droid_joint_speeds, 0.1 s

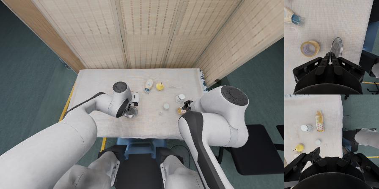R joints -1 -40 -1 -153 1 112 46, 329 -255 306, -2 2 -100, -100 4 2, 85. L joints -9 -4 -9 -147 -1 143 22, 423 110 149, 0 0 -100, -100 -9 0, 5. Camera 223 -11 875, 38 3 -92, 5 -100 -1

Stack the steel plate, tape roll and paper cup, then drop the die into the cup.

[0.00, 0.00, 0.00, 0.00, 0.00, 0.00, 0.00, 0.00, -0.15, -0.05, -0.17, -0.04, -0.04, 0.00, -0.29, 1.00]
